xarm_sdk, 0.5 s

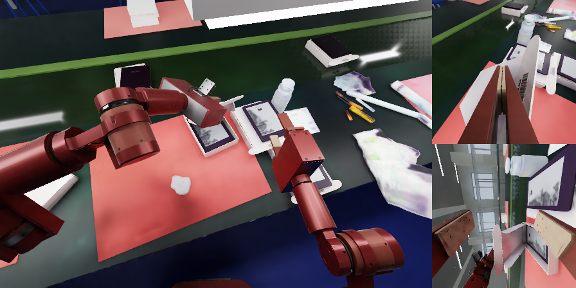R 668 -182 166, 99 8 -14, -14 -1 -99, 74. L 758 -21 172, 57 -54 -62, -68 -73 1, 0. Base. Head 0 60. Camera 402 -2 560, 50 -4 -87, -3 -100 3
right.set_servo_cartesian([668.4, -181.5, 166.0, -98.0, 0.0, -85.1])
right.set_gripper_position(848)
left.set_servo_cartesian([757.7, -21.4, 172.1, 178.9, -51.8, -42.2])
left.set_gripper_position(0)
base.move(0.0, 0.0, 0.0)
head.move(0.1, 60.1)

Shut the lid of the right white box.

right.set_servo_cartesian([668.4, -181.4, 166.0, -98.0, 0.0, -85.1])
right.set_gripper_position(846)
left.set_servo_cartesian([741.2, -28.7, 151.2, 179.1, -51.6, -42.2])
